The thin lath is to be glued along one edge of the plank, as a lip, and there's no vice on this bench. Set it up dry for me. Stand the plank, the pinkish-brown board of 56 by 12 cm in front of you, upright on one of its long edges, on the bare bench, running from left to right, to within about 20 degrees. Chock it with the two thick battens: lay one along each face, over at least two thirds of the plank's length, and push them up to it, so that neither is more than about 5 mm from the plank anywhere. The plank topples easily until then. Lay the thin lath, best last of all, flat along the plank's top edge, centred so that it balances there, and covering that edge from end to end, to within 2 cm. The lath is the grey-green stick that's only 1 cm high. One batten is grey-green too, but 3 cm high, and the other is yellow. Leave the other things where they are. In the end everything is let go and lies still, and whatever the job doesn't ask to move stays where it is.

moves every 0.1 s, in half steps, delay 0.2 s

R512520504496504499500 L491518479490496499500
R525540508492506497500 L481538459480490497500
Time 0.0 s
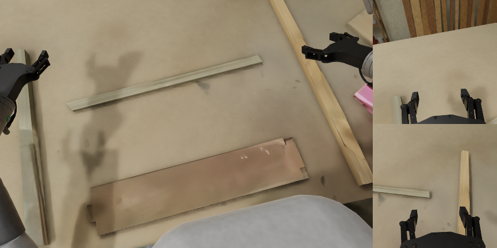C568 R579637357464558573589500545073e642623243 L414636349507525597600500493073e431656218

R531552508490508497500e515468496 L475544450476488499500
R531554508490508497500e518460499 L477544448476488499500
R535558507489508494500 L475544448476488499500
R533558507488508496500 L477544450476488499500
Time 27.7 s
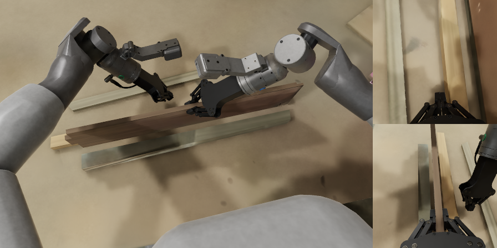C568 R503654321423561484478496597011e620621286 L494681342560580494523476406000e432602274

R496498499494498499490 L512504502e515492510
L506500499e509488505
L496502501
hold
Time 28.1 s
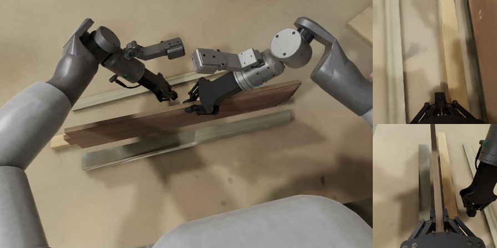C568 R502654322423562483478499597011e618621287 L497682343562578493522474406000e434603275

hold
hold
hold
hold
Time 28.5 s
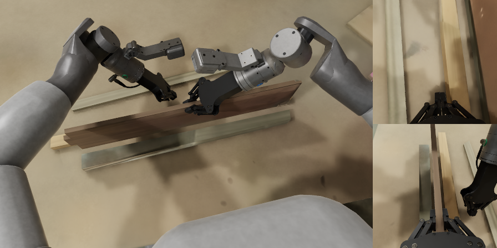C568 R502654321423562482478500597011e618621287 L496682343562578493522475406000e434602275

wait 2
R500506500
R500512500
R500514500
R500514500
R500516500
R500514500502502502490
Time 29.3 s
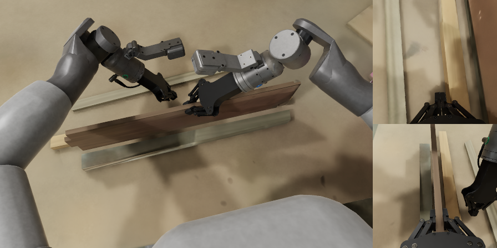C568 R502656321423562482477501597011e618621287 L497682343562578493522474406000e434602275

R500514500
R502514498
R502512498
R502514498
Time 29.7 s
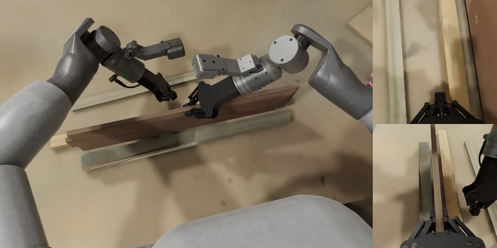C568 R502658321423561482478500598011e618622286 L497682343562578493522474406000e434602275

R503516496
R503514496
R503514496
R501514496
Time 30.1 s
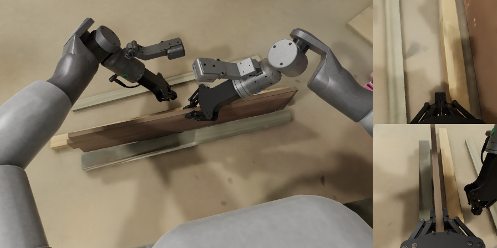C568 R502661320423561483478500598011e618623285 L497682343562578493522474406000e434602275

R503512496
R503512496
R503514496
R500514498
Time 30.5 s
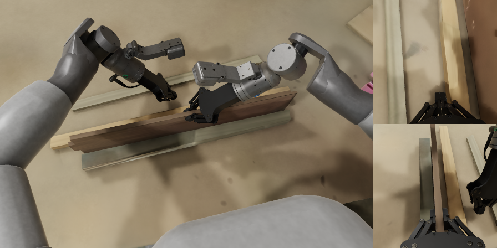C568 R502663320423561483478500598011e619624285 L497682343562578493522474406000e434602275

R500512500
R500510500
R500510500
R500510500
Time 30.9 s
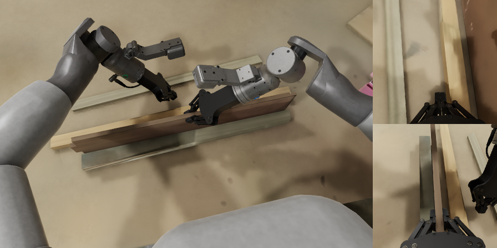C568 R502665320423561483478500598011e619624284 L497682343562578493522474406000e434602275

R500510500
R500512500
R500514500
R500500500
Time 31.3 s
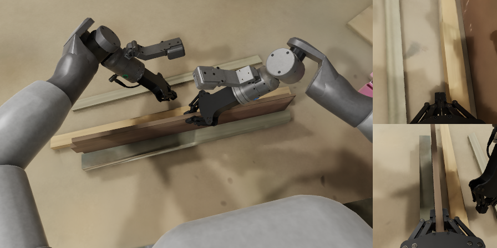C568 R502665320422561483478499597011e619625284 L497682343562578493522474406000e434602275

R500500500500500500490
hold
hold
L500516498
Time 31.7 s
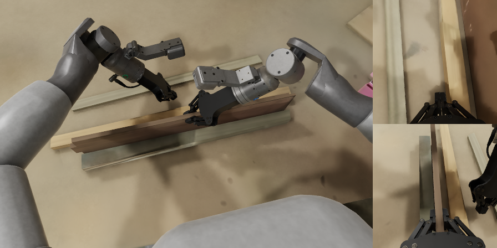C568 R502665320422560483478499597011e619625284 L497682343562578493522474406000e434602275

L499532494
L500536486
L500530484
L501516478
L502510474
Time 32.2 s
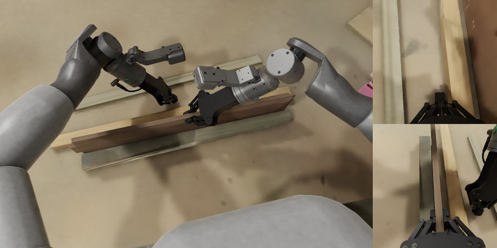C568 R502665320422560483478499597011e619625284 L497686342562578494522475406000e434604275

L504504470
L506502473
L505500480
R500502500500500500535 L504500482
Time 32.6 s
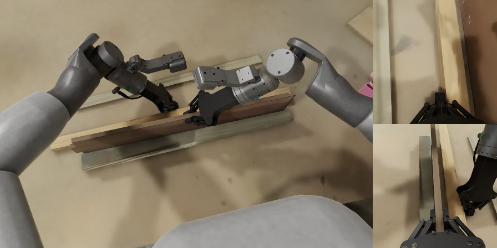C568 R502665320422560483478499597011e619625284 L498688336562579494522475406000e430604272

R500502500500500500535 L502500484
R500500500500500500528 L502500484
R502500500500500500509 L502500486
L504500484
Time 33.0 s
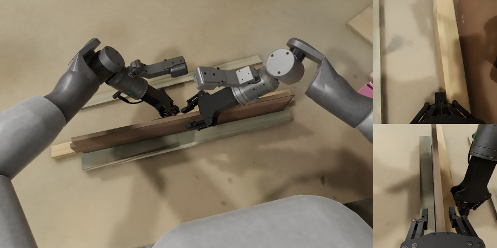C568 R502666319422560482477499597044e619625284 L498688334562578494522475406000e428604271

L504500484
L504500482
L502500488
L503500490
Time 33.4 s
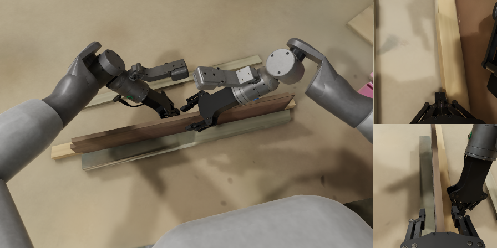C568 R502666319422560483477499597045e619625284 L499688332562579494522475406000e426603270

L503500494
L503500494
L503500494
L501500494
L503500494
L503500496
hold
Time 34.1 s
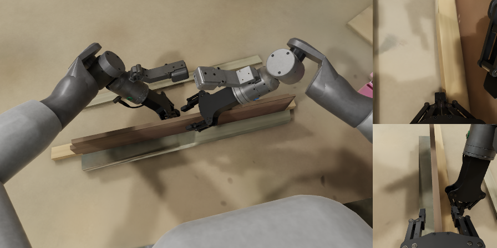C568 R502666320422560483477499597045e619625284 L499688331562579494522475406000e426603270

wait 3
R510476503 L496492514
R522452505 L492484529
R531442510502502500527 L488480545506498503540
R533446507502502500527 L483478552511498506540
R540454502502500498517 L481476548513498508540
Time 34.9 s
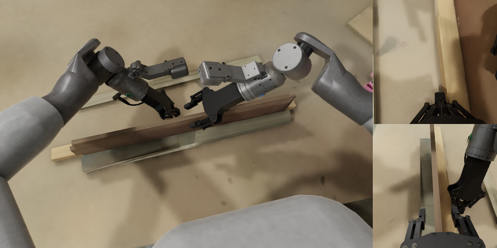C568 R506659320422560482477500597055e622622283 L498686334562578493522474406009e428602271

R547458496 L479476548515496508535
R553464495 L477480547515496508522
R555468494 L477484549515496508511
R556470492 L479490552515496508500
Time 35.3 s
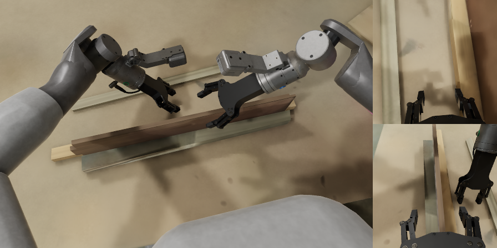C568 R515651319422561482477500597072e628616280 L495682342559581499524482405062e429600272

R556472490 L479494552515496508500
R550474491 L479498548513496508500
R544478492 L482500542511496506500
R533482493 L485502536509498505500
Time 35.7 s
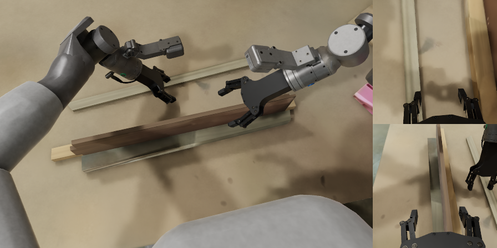C568 R526645317422561482477499597072e635611274 L492681350555583507526491404064e431599273

R519490497 L486502524507498505500
R514492498 L489502519506498503500
R517490496e512478490 L489502519506498503500
R516490498e512476490 L487502520505498505500
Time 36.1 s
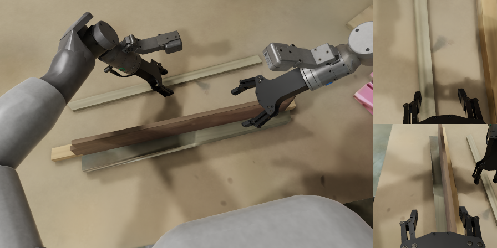C568 R531642316422561482477499597072e639607270 L491681354553584511527495404064e433599275

R514492500 L491502519503498505500
R512492500 L491502519
R512492498 L490502517506498503500
R512490498 L488504516506498503500e498510498
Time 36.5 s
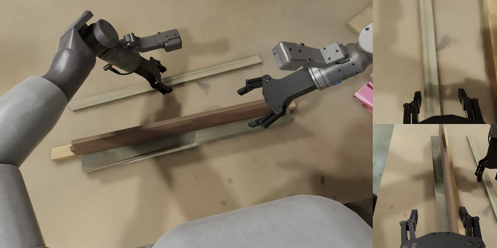C568 R535641315422561482478499597072e640604268 L490681357552584512528497404064e434600275

R510492499 L490502513
R504496501 L492500511
L495498509
L495500507
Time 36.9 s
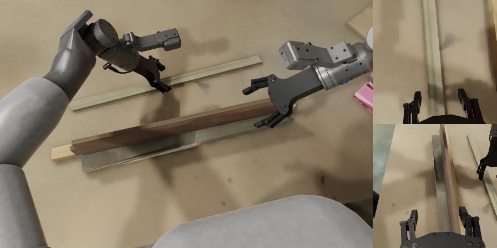C568 R537640315423561483478499597072e641603267 L489682358552585514528499404064e434601275

L495500507
L495500507
L497498506
L497500504
hold
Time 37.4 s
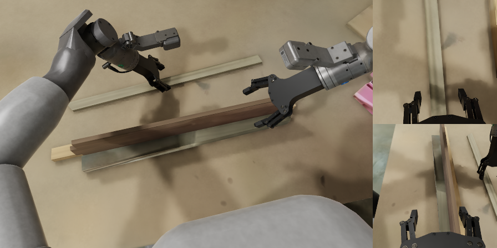C568 R537640315423561483477499597072e641603267 L489682358551585514528499404064e434601275

hold
hold
hold
L506512501502500500489
L510520503500500500489
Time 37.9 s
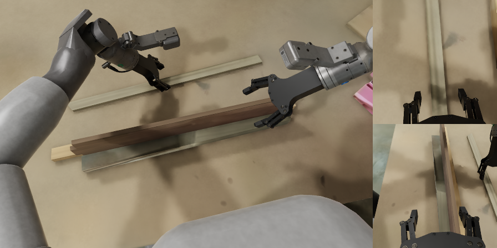C568 R537640315422561483477499597072e641603267 L488682359551585515528500404064e435601275

L512522500498502500493
L508518501
L504518501
L504516501
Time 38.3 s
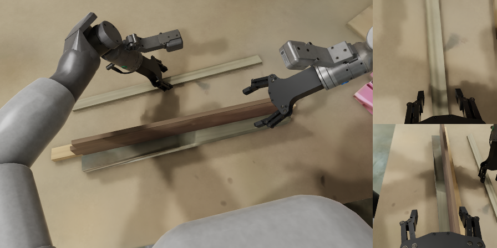C568 R537640315422561483477499597072e641603267 L490685360551585515528500404054e437603276

L504516501
L504516501
L502512500
L500506500500498500460
